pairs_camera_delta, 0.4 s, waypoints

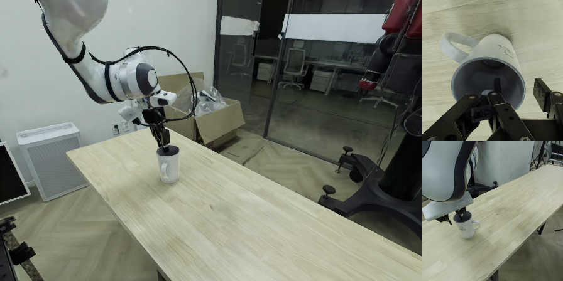R -180 26 775, 13 87 48, -58 -33 75, 43. Camera 513, 4 -89 -46

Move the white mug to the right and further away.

position x=+0 y=+7 z=+10 rotation rx=+1.4 ry=+0.0 rz=+0.3 grip=+1
